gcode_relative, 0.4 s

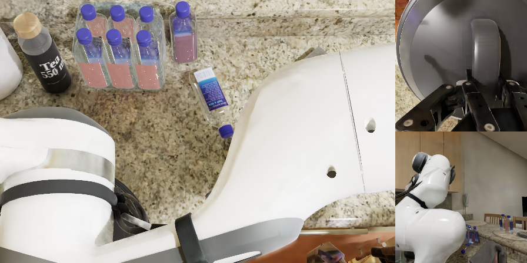R 656 -173 288, 0 0 -100, 98 19 0, 29. Camera 452 -14 967, -3 -42 -91, -100 7 0

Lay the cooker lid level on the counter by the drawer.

G91 G1 X-29.7 Y-10.3 Z36.8 A-0.2 B0.1 C0.6 S0.3
